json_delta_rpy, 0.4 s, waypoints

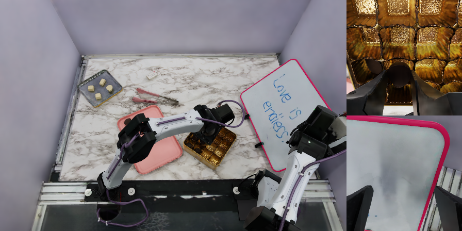R 138 -490 219, 28 -82 -50, -95 -32 0, 88. L 210 -95 67, 27 -20 -94, -61 -80 -1, 32. Camera -176 45 953, 50 0 -87, -1 -100 0

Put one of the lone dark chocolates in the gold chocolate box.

{"right": {"position": {"x": 0.1, "y": 0.1, "z": -0.1}}, "left": {"position": {"x": 2.1, "y": 8.8, "z": 32.3}, "rotation": {"roll": 0.2, "pitch": 0.1, "yaw": 0.4}, "grip": 0.53}}
